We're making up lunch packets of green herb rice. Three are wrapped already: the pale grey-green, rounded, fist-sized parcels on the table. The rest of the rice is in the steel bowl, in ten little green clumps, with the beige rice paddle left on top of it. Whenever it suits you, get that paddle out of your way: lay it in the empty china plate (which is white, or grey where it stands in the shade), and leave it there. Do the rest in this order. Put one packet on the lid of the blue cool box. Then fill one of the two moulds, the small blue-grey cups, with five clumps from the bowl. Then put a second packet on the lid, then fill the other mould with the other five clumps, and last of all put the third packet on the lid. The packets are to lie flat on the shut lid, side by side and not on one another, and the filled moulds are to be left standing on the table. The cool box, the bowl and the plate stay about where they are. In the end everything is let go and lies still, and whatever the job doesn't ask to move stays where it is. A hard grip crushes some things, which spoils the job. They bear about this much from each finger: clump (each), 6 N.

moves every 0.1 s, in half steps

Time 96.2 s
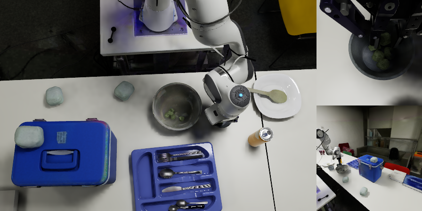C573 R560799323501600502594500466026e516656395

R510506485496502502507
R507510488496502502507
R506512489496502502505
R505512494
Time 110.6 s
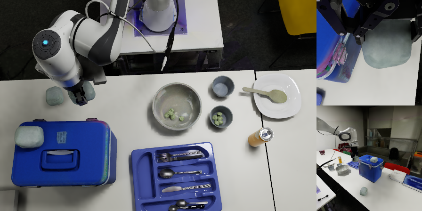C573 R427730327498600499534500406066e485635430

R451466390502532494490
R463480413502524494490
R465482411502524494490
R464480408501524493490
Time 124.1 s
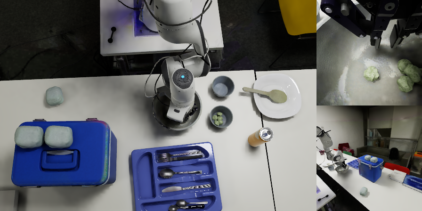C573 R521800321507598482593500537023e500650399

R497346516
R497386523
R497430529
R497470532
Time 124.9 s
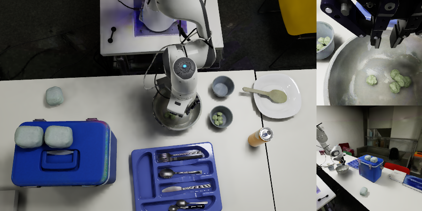C573 R521784324507598483593500537023e498640413

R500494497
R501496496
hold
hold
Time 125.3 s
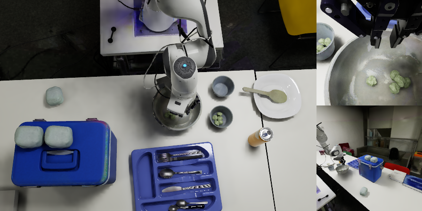C573 R521783324507598483593500537023e498640414

hold
hold
R501516508504514501511
R503530518512528502511
R506544528516542503508
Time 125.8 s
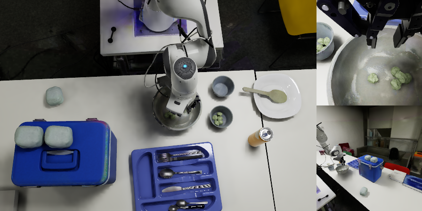C573 R521784326506599486595499531035e499640414

R509554530517548504500
R509560530519550505500
R507562526519552505500
R506566521518548507500
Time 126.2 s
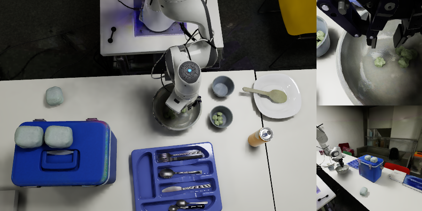C573 R522791333503600495600497507035e500642411

R506568515516544506500
R504580508511530506500
R502590501506518505500
R501574493502510504500
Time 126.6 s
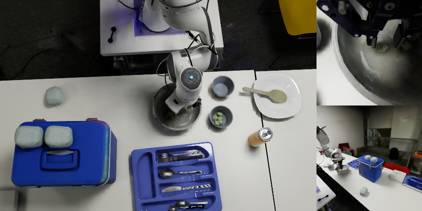C573 R522800336501600501600499493035e502645405

R501554486499506504500
R500534482497504503500
R501520480495504503500
R501514483495504503500
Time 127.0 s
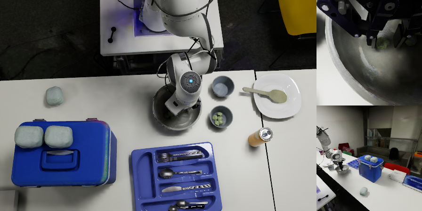C573 R522803336501600502600499492035e503648401

R500514484495504503500
R502526488
R502534491
R501530496
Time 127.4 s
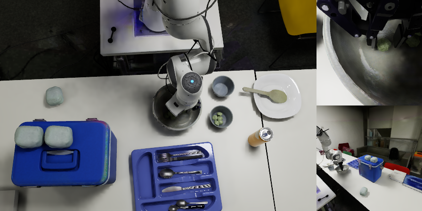C573 R522805335500600500600500491035e504649400

R500520497
R500508497500500500489
R500500497500500500489
R500498497500500500492
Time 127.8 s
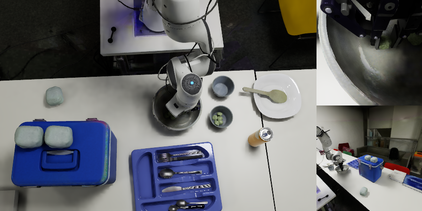C573 R523808334500600501600500491024e504651398

hold
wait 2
R498482506
R496466507
R496422507
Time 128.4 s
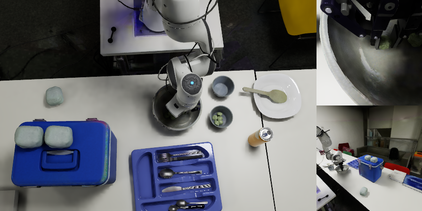C573 R523807334500600500600500491024e504650398

R497380510
R497356510
R498346512
R498386519
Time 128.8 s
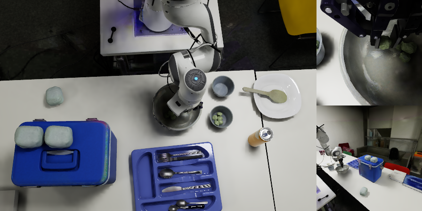C573 R523790331499600499600501490024e502643409

R497430526
R497470529
R497492529
R498498524
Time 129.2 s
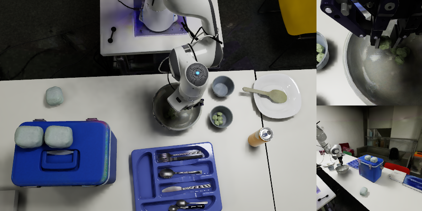C573 R522784332498600499599501490024e501640415

R499496520
R500492516
R500490510
R499490507
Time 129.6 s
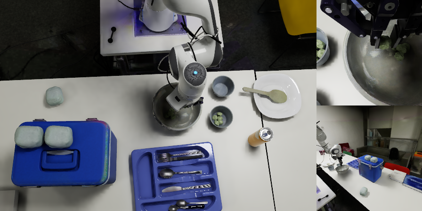C573 R522784334500600501600500491024e501639416

R500494503
hold
hold
hold
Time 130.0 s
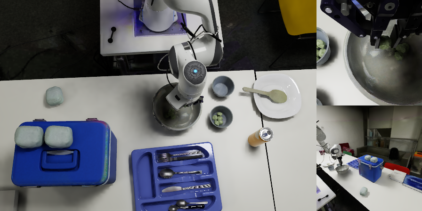C573 R522783335500600501600500491024e501639417

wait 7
R522502511500488500500
R546500523500474500500
R572498536499462502500
R585496544499454502500
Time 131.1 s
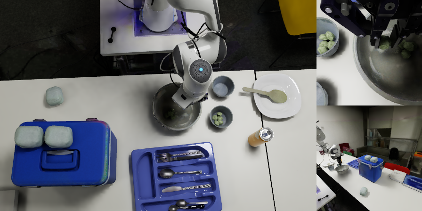C573 R527783337500600501600500500024e502639417

R569494539497462500500
R563490539497460500500
R563488539496458502500
R551488532496464502500
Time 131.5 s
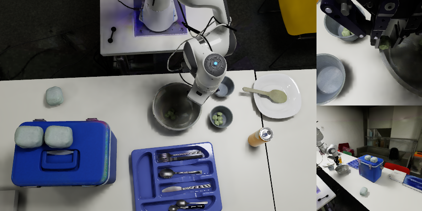C573 R540784343501600502598499522024e504639419

R560488537496462502500
R565488541496458502500
R553488533496464502500
R559490536496460502500
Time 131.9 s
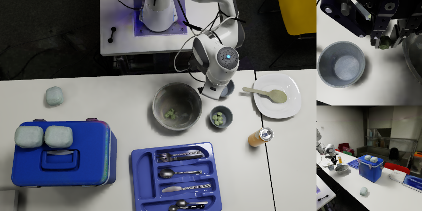C573 R550783349501600502592498539024e506638421

R562492538496456502500
R551492532496464502500
R557500534495464503500
R563508537495464503500
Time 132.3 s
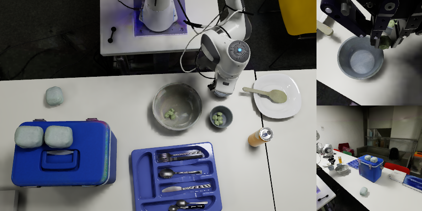C573 R559783354501600502583498555024e508638422

R552508528496470502500
R551532524496480502500
R546554517497488500500
R536582506496494499500
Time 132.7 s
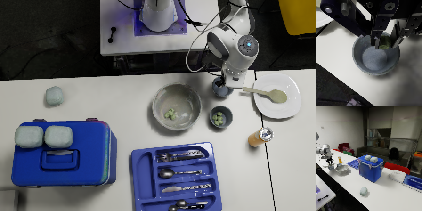C573 R565786359499600502577499564024e511640420

R528600500
R519582492
R515582489
R514582486
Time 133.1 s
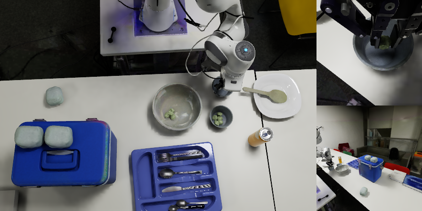C573 R566798360500600502576499565024e514644411

R516562487
R517542488
R517522488
R516508487
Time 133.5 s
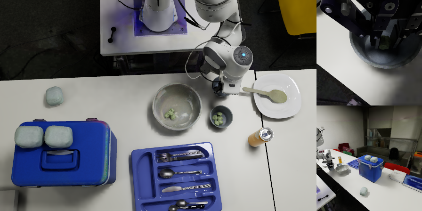C573 R566804360500600503576499564024e517648406

R515506489494502501507
R512508492494502501507
R509508495
R507508498
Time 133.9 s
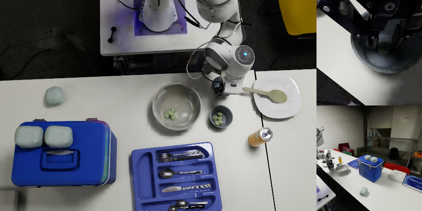C573 R568804359499600501577500564031e518648406

R500490500
R496472502
R496434502
R496396505
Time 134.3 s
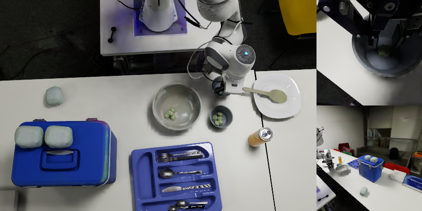C573 R569802358500600500577500564031e517647408

R493374505500500500514
R489366504502498501514
R482402509502496501511
R480440515
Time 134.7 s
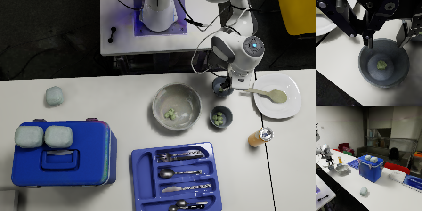C573 R571787357501600499578500563045e512641417

R479474519
R479492519
R482498516
R487494510
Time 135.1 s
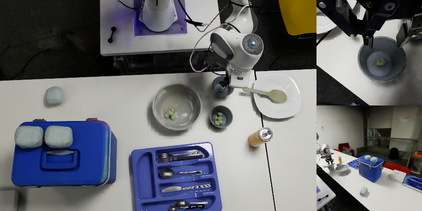C573 R569784358500600500577500564045e511639420

R493492505
R497492503
R502494501
hold
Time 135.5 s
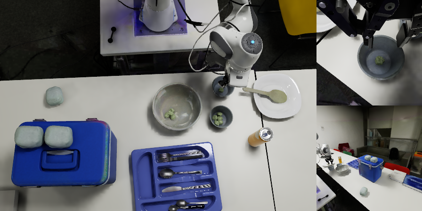C573 R568783359500600500576500564045e510639422

hold
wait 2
R495502493500508500500e501502496
R475502477500524500500e496502492
R446504453500546500500e489502488
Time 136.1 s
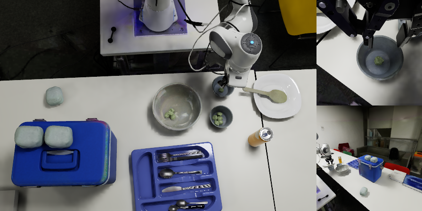C573 R566783358500600501579499561045e510639421

R409504428499574502500e483502483
R378504409499596502500e477504478
R354502400500614500500e471504476
R337502399500626500500e468504476
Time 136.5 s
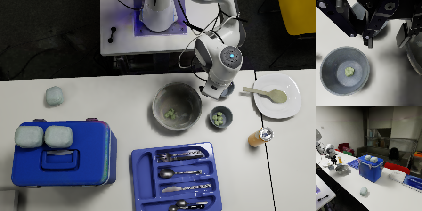C573 R547784345500600501598500519045e506639419

R326500406500630500500e466504475
R327500417499630502500e467504478
R335500433500622503500e468506479
R353500449502610501500e474506481
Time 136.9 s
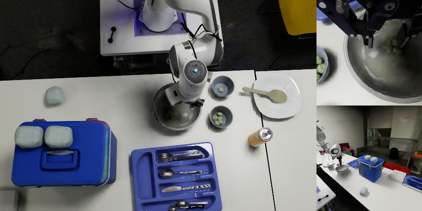C573 R523783335500600500593500464045e501639418

R383502463502590501500e480506483
R422504475502566501500e487506484
R462506484502540501500e494506485
R489506488502522501500
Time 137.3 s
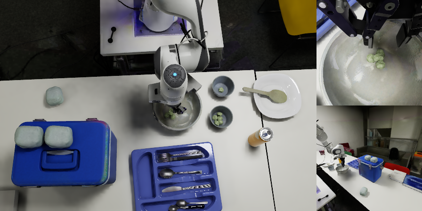C573 R507782331501600500574499433045e498639417

R500506490502512501500
R500506490502508501500
R500506490502508501500
R500508490502506501500
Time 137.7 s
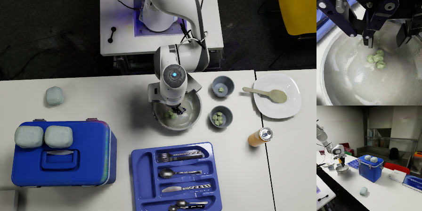C573 R507782331501600500572499430045e498639417

R499508492
R501508493
R499508494
R500506497
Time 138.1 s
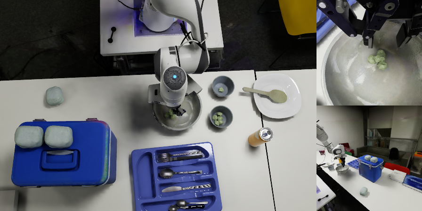C573 R507783330501600500570500429045e498639416

hold
hold
hold
hold
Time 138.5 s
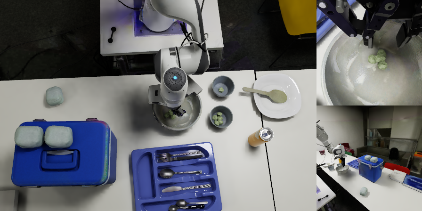C573 R507784330501600501570500429045e498640415

hold
hold
hold
hold
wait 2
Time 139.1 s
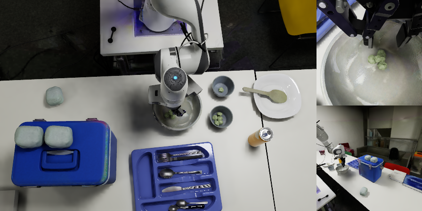C573 R507784330500600501571500429045e498640415

R500518500500500500491
R500538500500500500490
R500568500500500500493
R500594497
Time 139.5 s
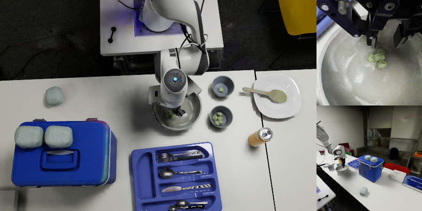C573 R507787330500600501571501429035e498641412

R501588496
R501586496
R502578491
R502556488
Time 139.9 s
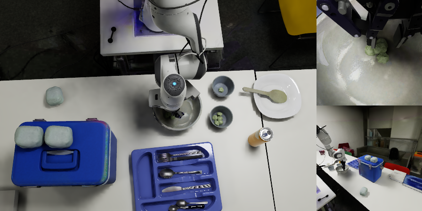C573 R507798331500600502571501429035e499645404

R503536487
R502520488
R502510488
R500508490
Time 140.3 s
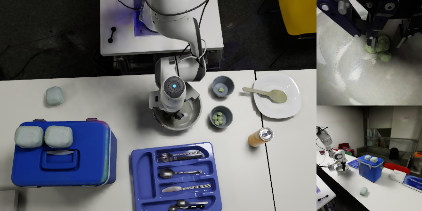C573 R507801331500600502571501429035e499647402

R502508491
R501520493
R501530496
R500526497
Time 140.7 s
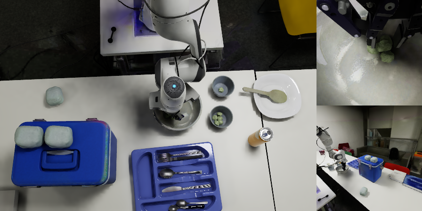C573 R507803330500600501571500429035e500648400

R500518497
R500508497500500500491
R500500497500500500491
R500498500500500500493
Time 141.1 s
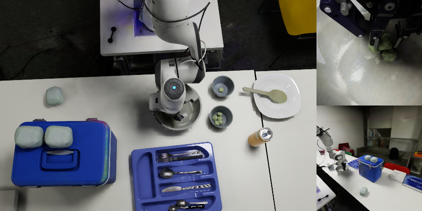C573 R507805330500600501571500429026e500649399

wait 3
R499482507
R500466510
R500428510
R498392512
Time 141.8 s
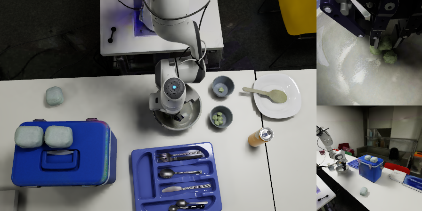C573 R507802329500600500571500429026e500648401

R498372512
R498366512
R499400517
R498440522
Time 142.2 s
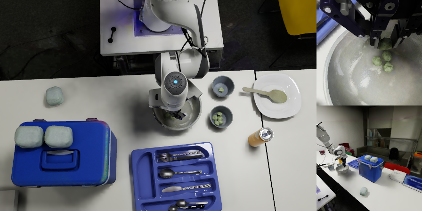C573 R508786327500600499571499429026e498641411

R497472526
R497492526
R498496522
R498494519
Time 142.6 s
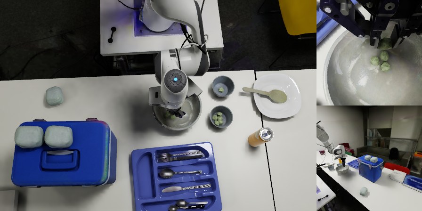C573 R507784328500600500571500429026e498640414

R499492514
R500490510
R501492506
R500494503
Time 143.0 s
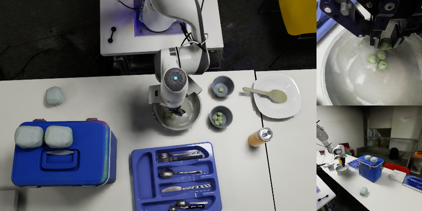C573 R507783330500600501571501429026e498640415

hold
hold
hold
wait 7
R525502510498490499500
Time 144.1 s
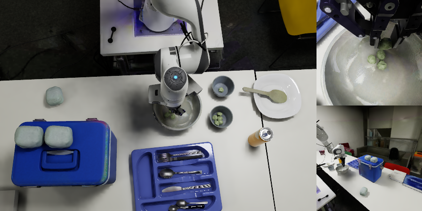C573 R507783330500600501571501429026e498639416

R549500525498482499500
R573500537498470499500
R585496547497464500500
R589490550497460500500
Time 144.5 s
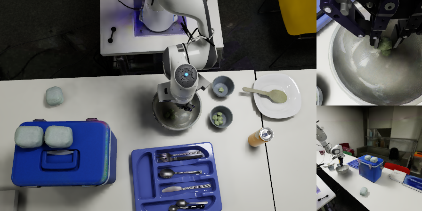C573 R516784334500600502577501436026e500639416

R560488534494470501500
R557488534494470501500
R557490534494468501500
R571490540494462501500
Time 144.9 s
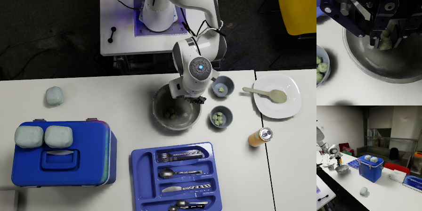C573 R526783340500600503585502448026e502638420

R555492530494470498500
R559490533494470498500
R563490534494468498500
R575490541494462498500
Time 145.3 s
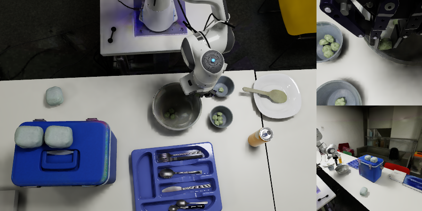C573 R537783346500600503593501462026e504637422

R560490531494470498500
R561492532494470498500
R563492534494468498500
R575492538494464498500
